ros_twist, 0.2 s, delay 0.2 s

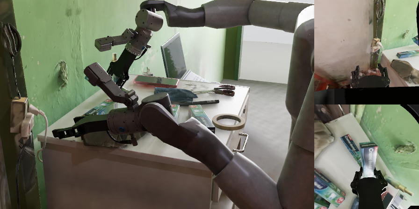R 663 -211 95, 50 16 -85, 77 -54 35, 40. L 570 226 146, 94 -13 -30, -14 -99 0, 72. Camera 76 1012 572, 30 -88 -38, -94 -33 0

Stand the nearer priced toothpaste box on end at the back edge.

right_twist: {linear: {x: 0.043, y: -0.035, z: 0.011}, angular: {x: 0.48, y: -0.30, z: -0.23}}
right_gripper: {position: 0.030}
left_twist: {linear: {x: 0.000, y: 0.000, z: 0.000}, angular: {x: 0.00, y: 0.00, z: 0.00}}
left_gripper: {position: 0.072}
